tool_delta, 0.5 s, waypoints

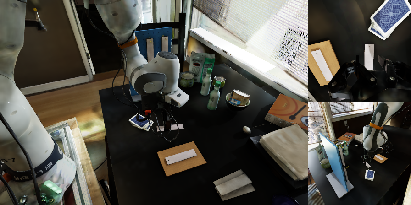R 38 591 532, -1 100 -1, -11 1 99, 62. Camera 626, -2 65 76, 100 2 0

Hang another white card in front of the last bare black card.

R494507523500499499501
